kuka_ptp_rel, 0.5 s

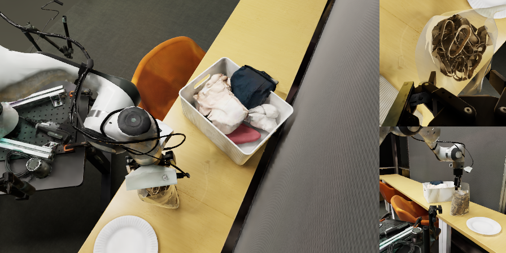R joints -33 36 11 -87 -7 122 -114, 646 -288 217, 0 0 -100, -100 -7 0, 88. Camera 743 -562 1059, 3 45 -89, 100 -7 0

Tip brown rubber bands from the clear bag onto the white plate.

PTP_REL {A1 -0.08, A2 0.01, A3 0.02, A4 -0.04, A5 -0.01, A6 0.02, A7 -0.05}
